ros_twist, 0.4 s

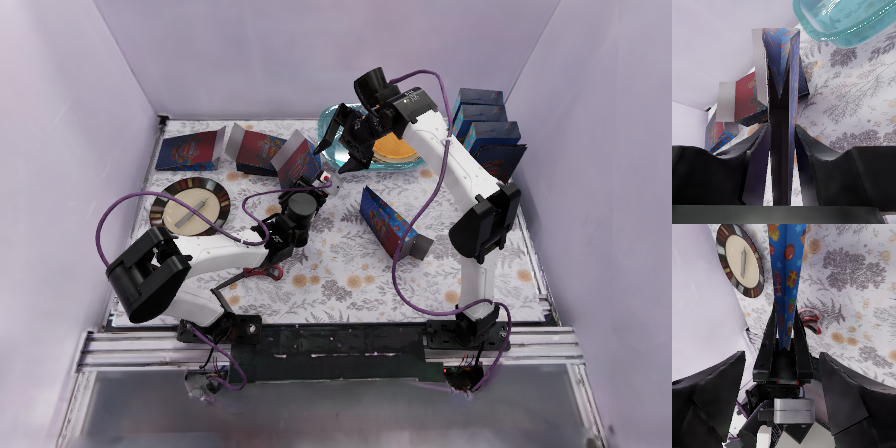R 333 42 272, 24 59 -77, -18 -75 -63, 69. L 323 123 175, 98 -7 -20, -19 -75 -63, 24. Camera -220 27 942, 49 0 -87, 2 -100 1

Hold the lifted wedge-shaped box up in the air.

right_twist: {linear: {x: 0.024, y: 0.048, z: -0.051}, angular: {x: 0.01, y: -0.04, z: -0.05}}
right_gripper: {position: 0.069}
left_twist: {linear: {x: -0.001, y: 0.001, z: -0.002}, angular: {x: 0.01, y: 0.00, z: 0.00}}
left_gripper: {position: 0.000}
